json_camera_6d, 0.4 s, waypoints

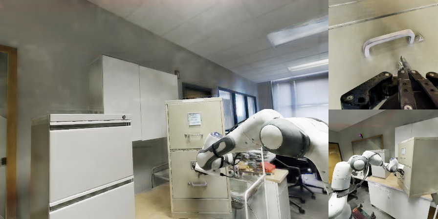R 223 421 1025, -15 84 52, -95 -27 16, 0. Camera 628, -5 -100 8
{"arm": {"position": [0.223, 0.421, 1.025], "rotation": [-0.274, 0.473, -0.837, -0.949, -0.272, 0.156], "gripper": 0.000}}

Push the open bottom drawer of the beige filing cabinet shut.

{"arm": {"position": [0.227, 0.423, 1.055], "rotation": [-0.258, 0.480, -0.839, -0.953, -0.269, 0.139], "gripper": 0.000}}
